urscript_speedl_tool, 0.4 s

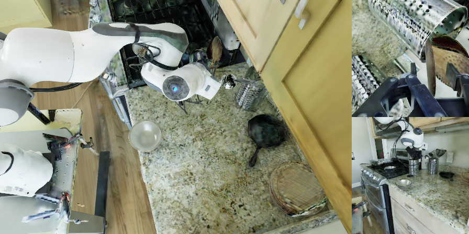R 130 727 573, 37 63 68, -25 -64 72, 46. Camera 945, 0 90 44, 100 -1 0

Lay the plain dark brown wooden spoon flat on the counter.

speedl(in_tool([0.001, 0.000, 0.000, 0.00, 0.00, 0.00]), a=5)
rq_move(122)
